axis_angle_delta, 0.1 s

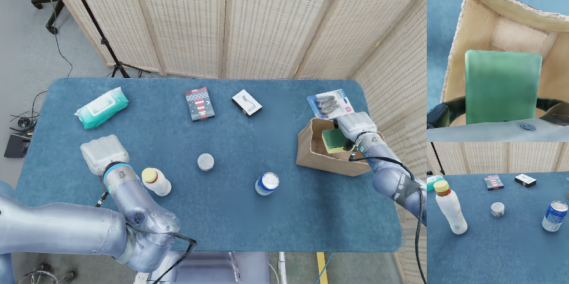R 518 -441 162, -17 -2 -98, 98 11 -18, 57, tips -11 95 114, -24 145 132, -26 82 77, -42 82 68, -57 81 56. L 386 227 273, 0 0 -100, 85 53 0, 68, tips 9 85 124, 24 144 140, 34 78 102, 40 80 69, 56 80 59. Camera 226 -22 854, 37 0 -93, 2 -100 1

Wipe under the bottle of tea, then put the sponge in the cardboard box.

right position: -0.2 0.0 -3.5; rotation: -0.42 0.90 0.09 0.2; gripper: 1.2; thumb: 0.0 -0.1 0.1; index: 0.0 -0.1 0.0
left position: 0.9 5.3 0.3; rotation: -0.43 -0.71 0.55 0.3; gripper: 7.5; thumb: 0.0 0.0 0.0; index: 0.0 0.0 0.0
